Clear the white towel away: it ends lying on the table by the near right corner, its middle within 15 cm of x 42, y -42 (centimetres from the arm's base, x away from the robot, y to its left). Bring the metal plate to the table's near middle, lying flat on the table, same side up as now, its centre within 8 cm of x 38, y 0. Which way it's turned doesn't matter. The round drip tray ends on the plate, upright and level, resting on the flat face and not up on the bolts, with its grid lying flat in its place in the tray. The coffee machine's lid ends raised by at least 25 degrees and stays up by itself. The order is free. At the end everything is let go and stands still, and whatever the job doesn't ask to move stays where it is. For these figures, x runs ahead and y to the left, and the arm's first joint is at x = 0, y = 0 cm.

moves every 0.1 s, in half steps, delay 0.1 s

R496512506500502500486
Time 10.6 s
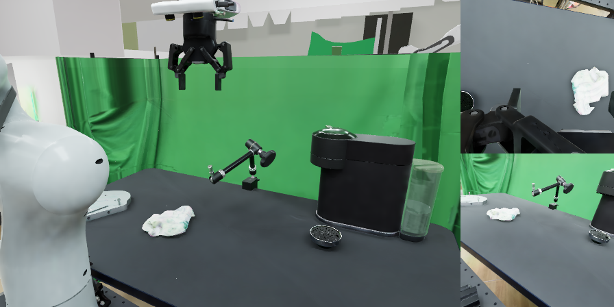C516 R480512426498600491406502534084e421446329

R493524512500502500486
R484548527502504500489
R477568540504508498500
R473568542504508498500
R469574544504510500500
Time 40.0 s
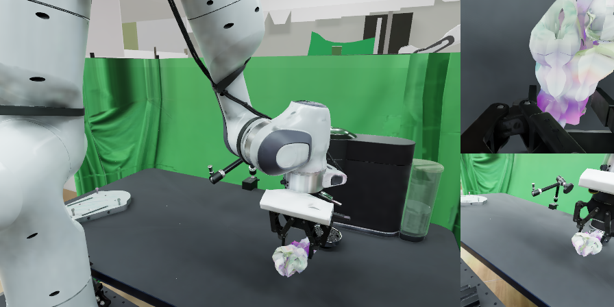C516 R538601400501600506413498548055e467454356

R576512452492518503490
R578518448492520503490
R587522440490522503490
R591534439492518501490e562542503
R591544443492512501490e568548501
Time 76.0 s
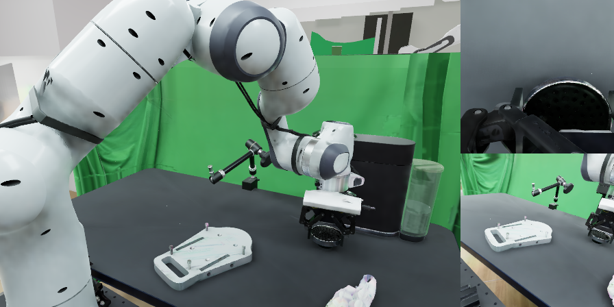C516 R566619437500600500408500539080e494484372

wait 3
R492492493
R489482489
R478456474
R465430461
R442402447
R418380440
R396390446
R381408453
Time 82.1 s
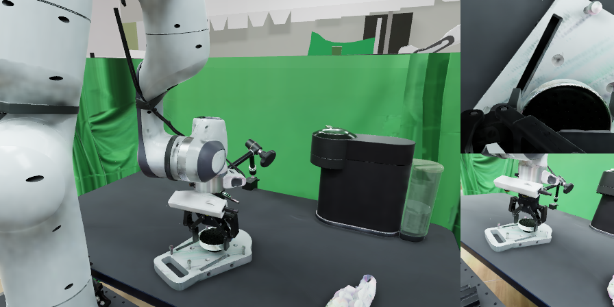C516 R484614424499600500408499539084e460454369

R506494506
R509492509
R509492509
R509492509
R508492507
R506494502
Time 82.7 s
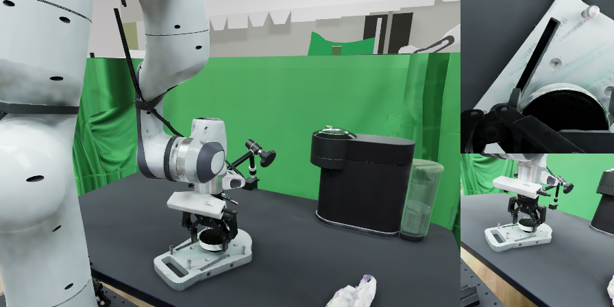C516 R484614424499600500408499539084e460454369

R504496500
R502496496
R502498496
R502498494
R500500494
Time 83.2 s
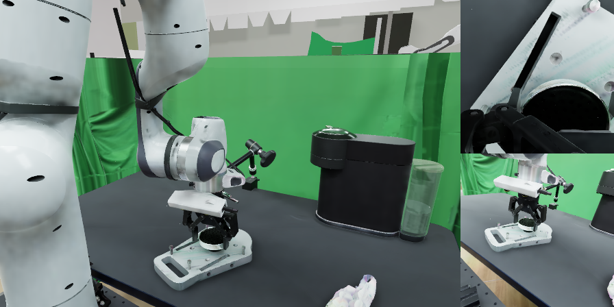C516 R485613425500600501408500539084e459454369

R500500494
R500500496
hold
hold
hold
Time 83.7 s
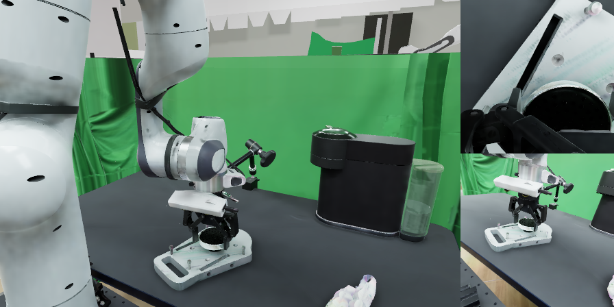C516 R485613424500600500408500538084e459454369

R495498490
R491496481
R490484475
R488472473
R492444477
R495420482
R516404495506500498461
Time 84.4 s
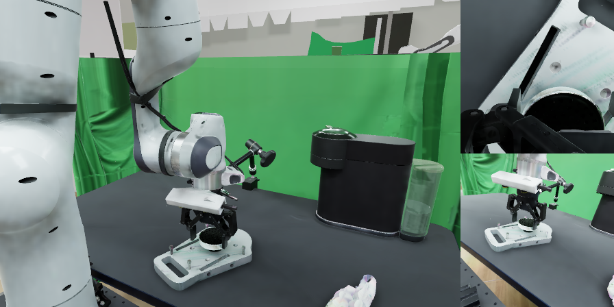C516 R484609422499600500408499538084e454451366

R536398503512496495461
R569398517519492491464
R590402529525490492473
R607404542529490492481
R616406553532490496490
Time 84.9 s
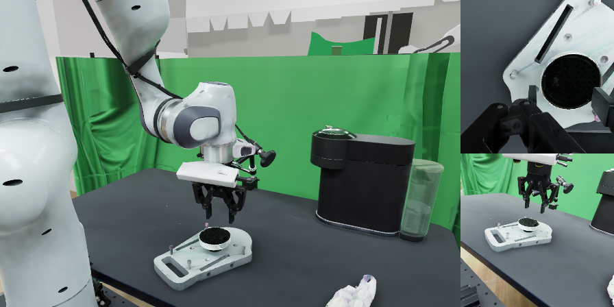C516 R493591425503599510406499534051e437446359

R618408559532488496500
R618410563532488498500
R617412567534488499500
R617412569534488499500
R621416569534488499500
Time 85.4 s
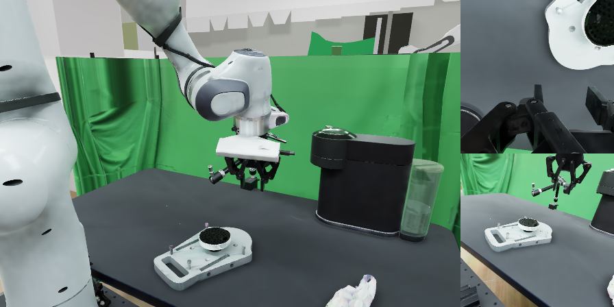C516 R515572435506595529404498526045e436445356

R625420572534488499500
R629426572534488499500
R633428572536488501500
R635430572536488501500
R637430573536488499500
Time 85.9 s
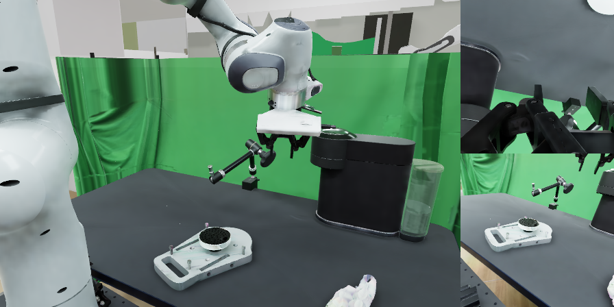C516 R535553446506588548402498518045e443446356

R639428573536488499500
R641428575536488499500
R641434577538488499500
R640440581538488499500
R628456582536488499500
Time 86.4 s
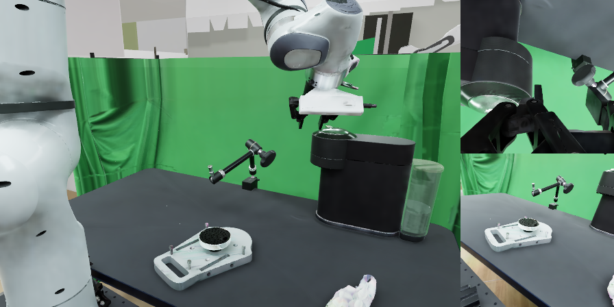C516 R556535457504576564400499508045e456450358

R616470581534490499500
R603482574530492500500
R594492579526494502500
R588498583524496502500
R584502583520498502500
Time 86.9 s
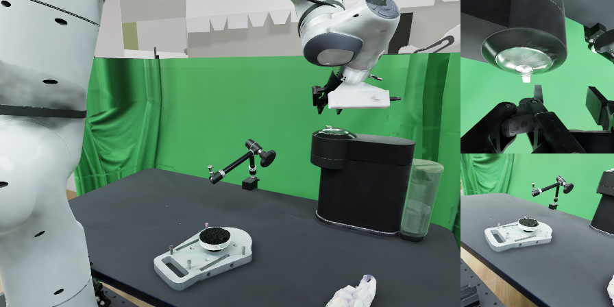C516 R570528468501567574400500502045e469456361

R572512578518498501500
R563520569514498503500
R554524556512500503500
R549526546510502503500
R545524536508502503500
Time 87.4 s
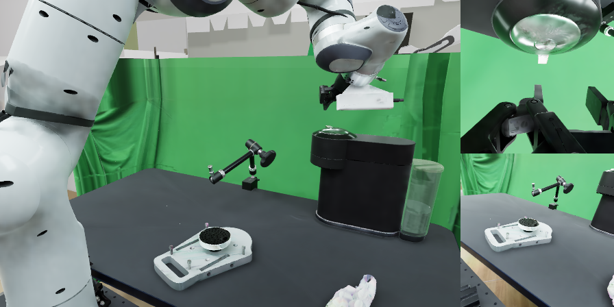C516 R578527481499561580400501499045e480465367

R542524529506502502500
R540522525506504502500
R538522523506504502500
R537524521506504504500
R537524519506504504500
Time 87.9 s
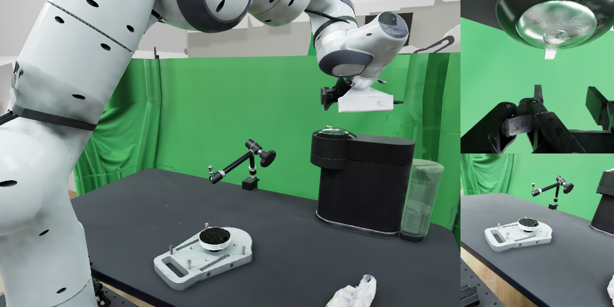C516 R580527486499559581400501497045e483469369

R535524515504506504500
R531522508504506504500e521528514
R530520506504506504500
R528520502504506504500
R528518502504506504500
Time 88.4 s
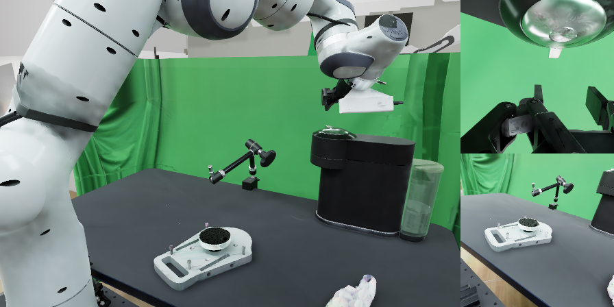C516 R581528488499559581400502497045e485471370

R528520500504506506500
R524518500504506506500
R518512503504504504500
R508504505
R502498504
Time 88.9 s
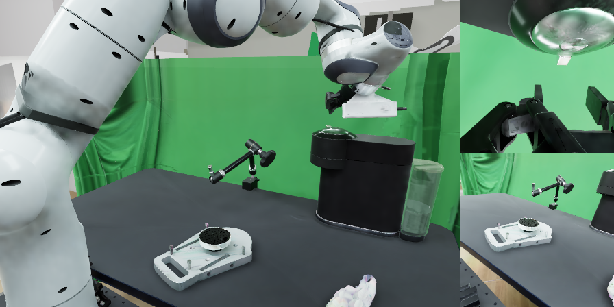C516 R584531488499558582400500499045e486473371

R498494502
R496494500
R496496498
R496500496
R496500496
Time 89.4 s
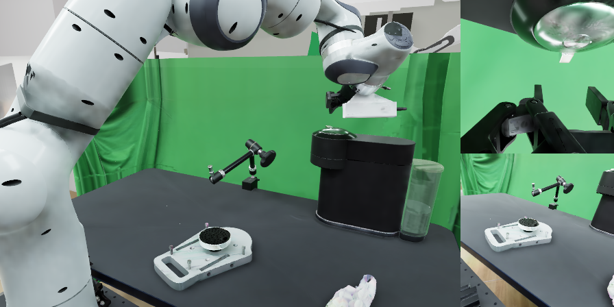C516 R585530489499557582400500499045e487474372

R496500496
R496500496
R496500496
R496500496
R496506504
R493514514
R489530535
R488544549
R494548552
R502550548500504498500
R509546541
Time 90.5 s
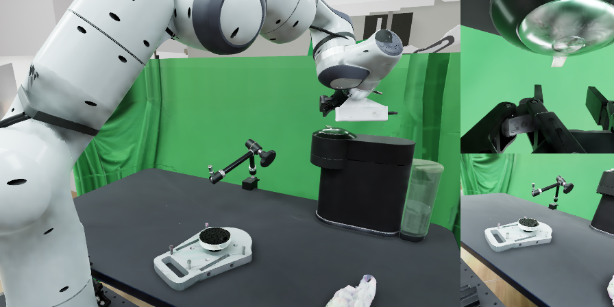C516 R581535494498558582400499498045e487475374

R515538535
R518530531
R518524527
R518520527
R518520525
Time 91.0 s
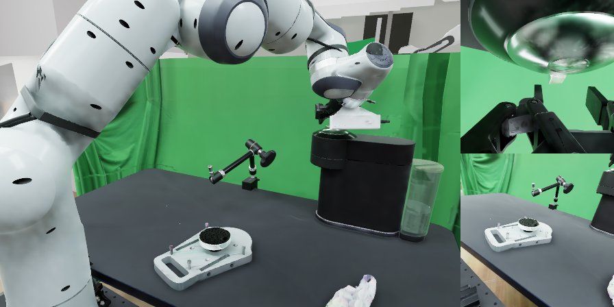C516 R580541498498558581400498499045e488478377

R516520525
R516520525
R516516523
R517512519
R519508515
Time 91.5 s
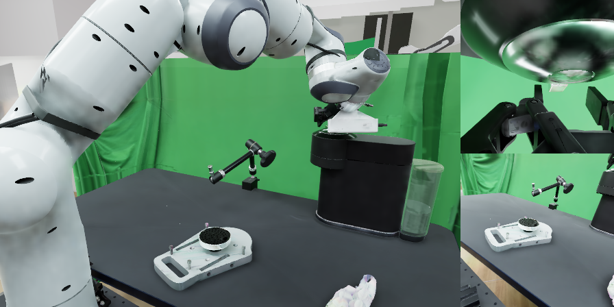C516 R580544500498558581400498499045e489480378

R519506513
R517506513
R517506513
R513506511
R509506509
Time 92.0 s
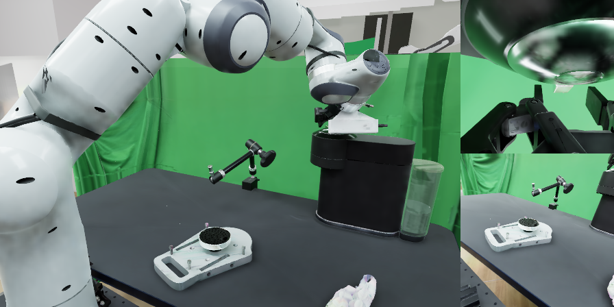C516 R581544501499558582400499500045e489481379

R506502506
hold
hold
hold
R498500496
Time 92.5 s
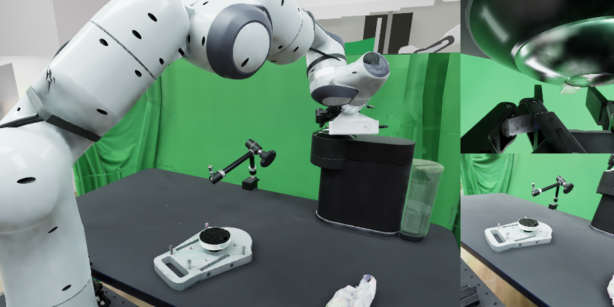C516 R582545502500557582400500500045e490483380

R498502496
R498502496
R498502496
R498500496
R498500496
R498500496
R496500498
R496500498500502502460
R496502498500502502460
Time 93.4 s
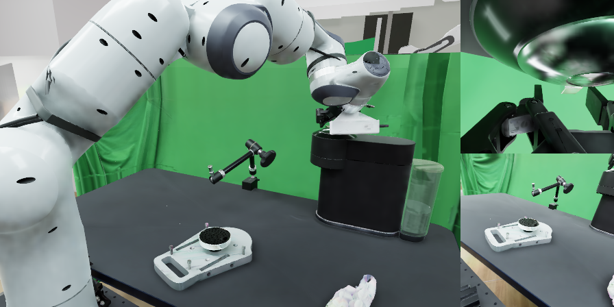C516 R582544502500557582400500500044e490483380

R496502498498502502460
R496502498498502502467
R496500498498502502475
R500500496498502500483
R502500494498502500484
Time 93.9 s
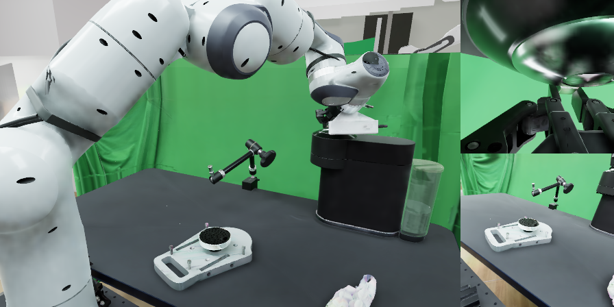C516 R582545503500557582400500500016e490483380

R502500494498502500484
R502500494
R502500494
R502500494
R502500494
R502496494500502502490
R504490494502502504490
R507482492503500508490
R509474491505500510490
R511466489507500513490
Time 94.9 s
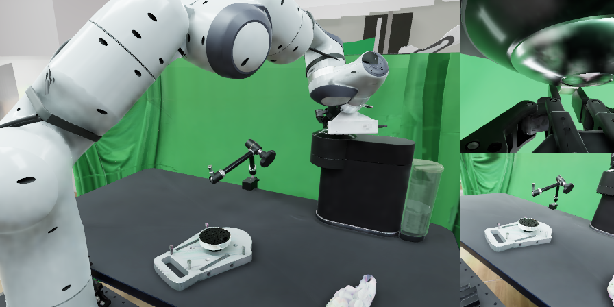C516 R582545503500557582400500500016e490483380

R515458489509500515490
R517450487509498517490
R523444488511498517490
R527440488513498517490
R529440490513500515490
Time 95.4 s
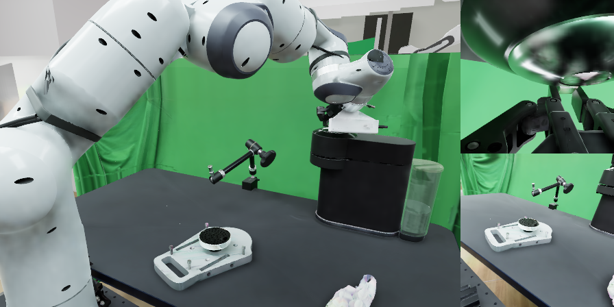C516 R581542501497556583400493501016e491483379

R533440492515500515490
R535440493515500515490
R537440493515500515490
R539438493517500515490
R539440493517500513490
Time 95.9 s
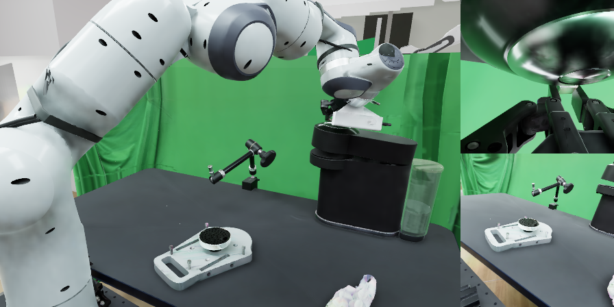C516 R582538500493554584401485501016e492484378

R541440493517500513490
R537446495517500511490
R534452497515500507490
R532458498514500505524
R530462498514500505524
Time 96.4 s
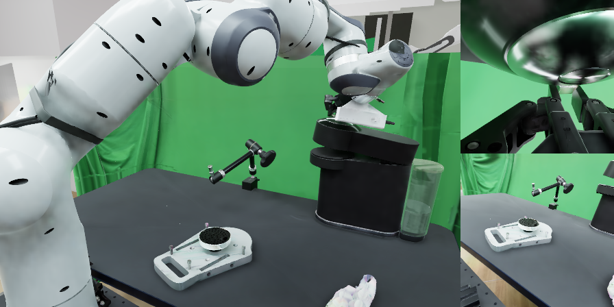C516 R584534499490552585402480501016e493485377

R528462498514500503524
R518472503512496503516
R505482514512494503508
R500486520510496501500
R501484518508498499500
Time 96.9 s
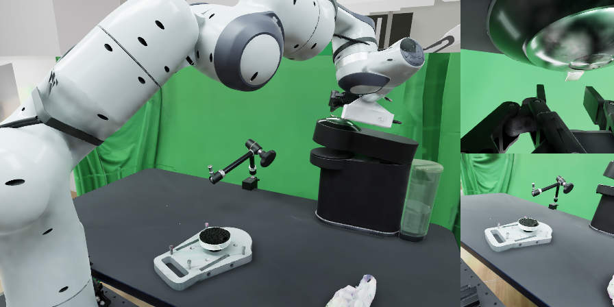C516 R587531497489549587403477501041e495487376

R501484512504498496500
R502486504
R500492500
hold
R498504496
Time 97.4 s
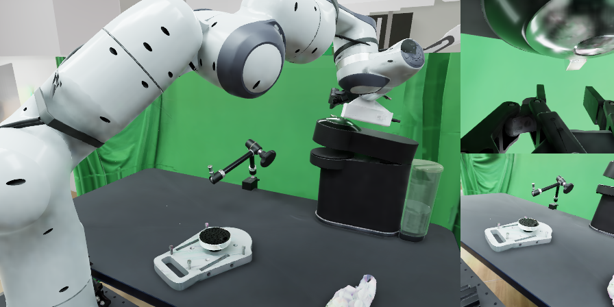C516 R588529499489546588403478499041e495489377

R498504496
R498504496
R498504496
R498504496
R498504496
R498504496
R498504498
R498504498
hold
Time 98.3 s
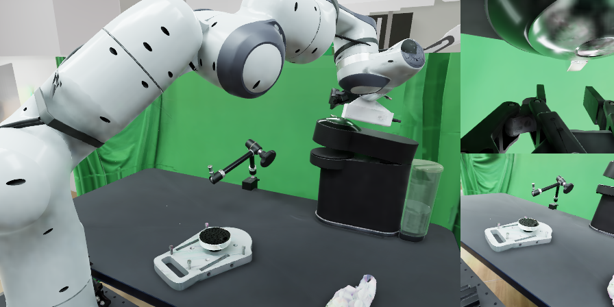C516 R588529499489546588402478499041e495489377

hold
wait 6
R501486488
R504474476
R502466450501502508460
R498464424503506516460
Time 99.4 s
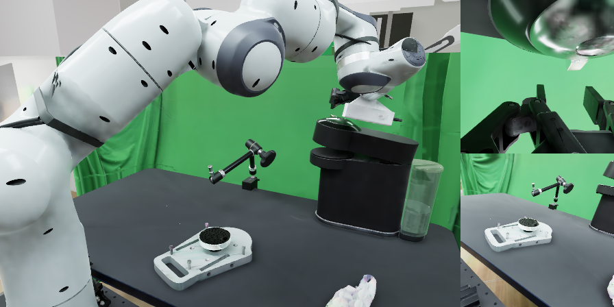C516 R588528498489547588402479499039e495488376

R495472429503506516463
R486486421506510525472
R474498420508512533480
R469504429507512535489
R466506423509512537500
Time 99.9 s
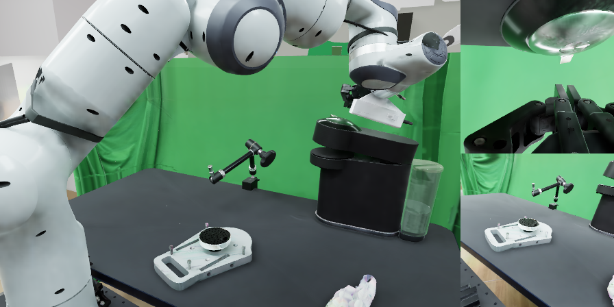C516 R590525486489543590405469503003e494481369

R464504419511514541500
R463502429509512537500
R464500423509514539500
R462498421509514541500
R463496433509514537500
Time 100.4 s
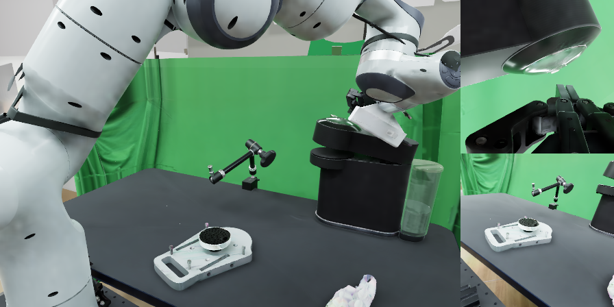C516 R587528469489534593415448509001e491473359

R463500429509514541500
R463504427510516547500
R468500449509512537500
R473510464509514539500
R475518480511516545500
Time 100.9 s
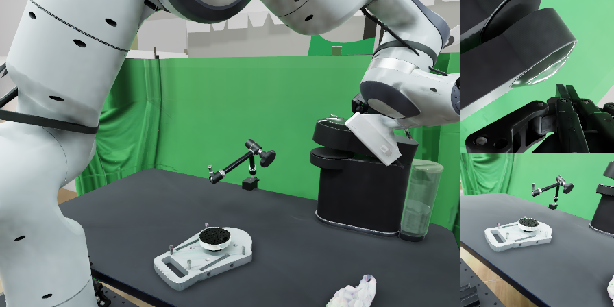C516 R584530455491527596429431512001e487468352

R480534500514518551500
R483544515516518553500
R490552525516520555500
R497556534516520555500
R505562537516520555500
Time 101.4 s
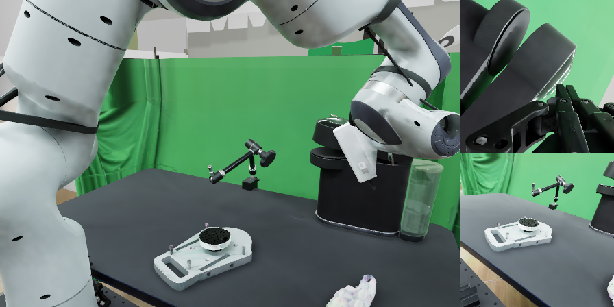C516 R581538453496517599455412513001e487468350

R509564539516522555500
R511560537516520553500
R511552535514518547500
R512540531513516541500
R512524525510512531500
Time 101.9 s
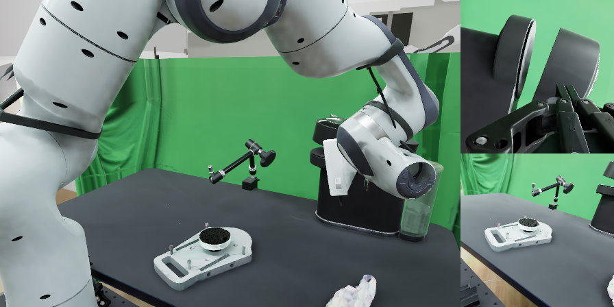C516 R580551456505508600485402509001e492473350

R512516523508510527500
R512512523506508525500
R510512523506508523500
R510514523506508523500
R508516523506508521500
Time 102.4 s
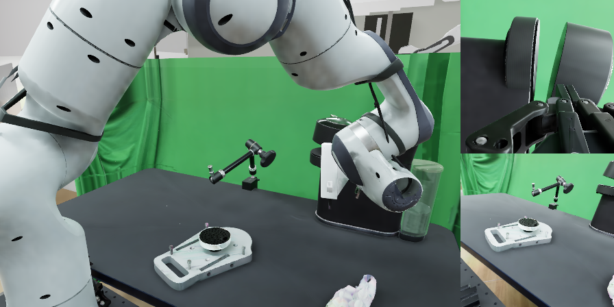C516 R581555458509506599498400506001e494475350

R508516523506506521500
R508514523506506521500
R508508521507504517500
R509504519505504512500
R509498519503502508500e508510507
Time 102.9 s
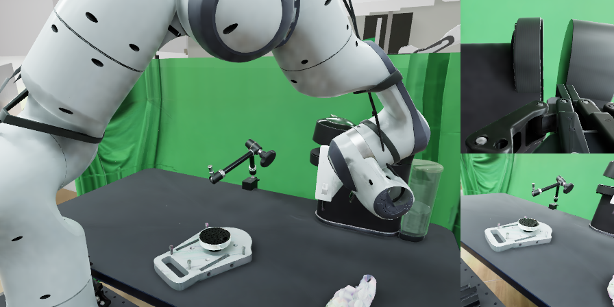C516 R581558459512505599506400504001e495477351

R509496519503502508500
R509496519503502508500
R507496519504500506500
R507498517
R509498513
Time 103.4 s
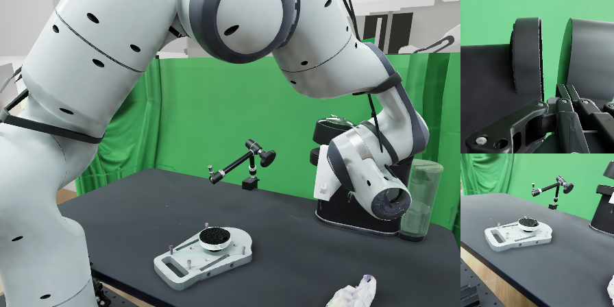C516 R581558459512504599508400503001e495477351

R509498509
R510500505
R508502503
R504502500
hold
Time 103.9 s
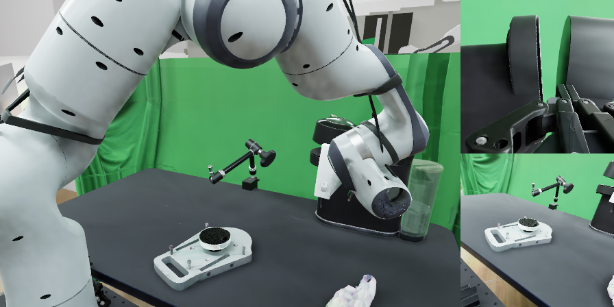C516 R582558461512503599509400502001e496478351

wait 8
R497504510498500498500
R496506520
R499508538496500496500
R502510552
R507510563
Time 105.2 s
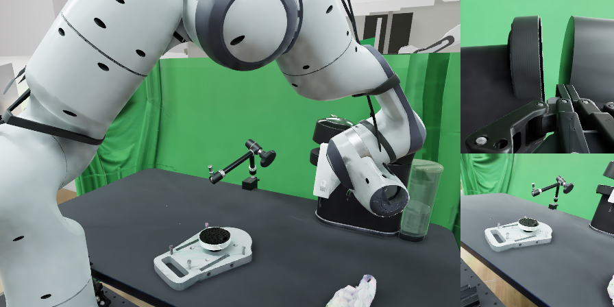C516 R582558464512504599509400503001e496479352

R511510569
R512506551
R513498537506502498514
R515496517504502498514
R515486507508504503525
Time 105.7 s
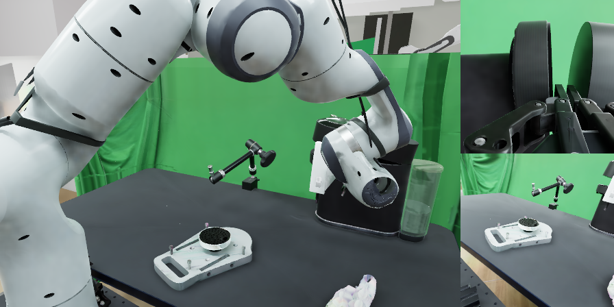C516 R581560472511506599508400505007e498482357

R516484505508504507518
R516480503507504513528
R516478503509504515523
R514478501509504515529
R514480499507504515521
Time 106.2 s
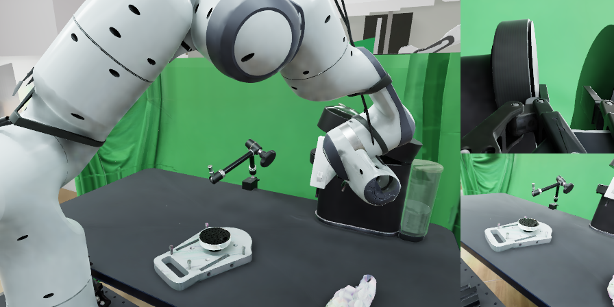C516 R582556473511502599513401501039e498481356

R512480497507502515527
R510482495507502515519
R511482491507502515520
R509482487507502515511
R507486486507502513514
